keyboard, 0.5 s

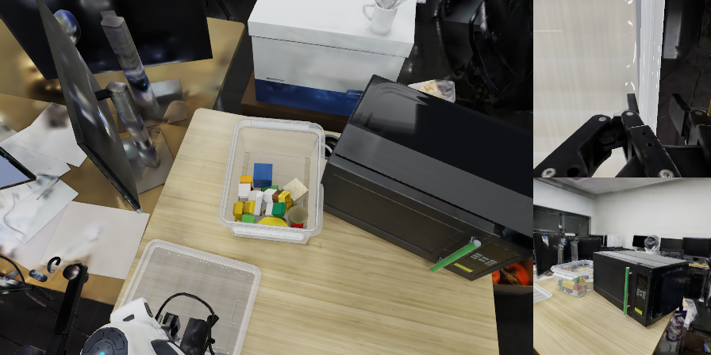R -212 864 37, 2 100 7, -27 7 -96, 35. Camera 889, 0 88 48, 100 0 0

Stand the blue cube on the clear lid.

> d1 r13
